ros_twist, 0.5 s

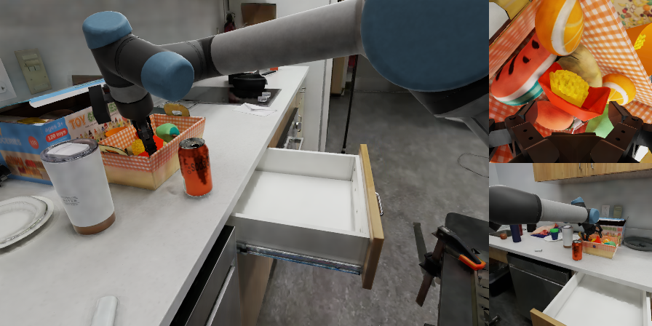R 862 97 86, 29 -33 -90, 78 -46 42, 85. Camera 293 496 359, 51 -72 -47, -83 -56 -4

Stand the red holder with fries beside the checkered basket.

twist: {linear: {x: 0.012, y: -0.015, z: -0.038}, angular: {x: 0.00, y: 0.00, z: 0.00}}
gripper: {position: 0.085}
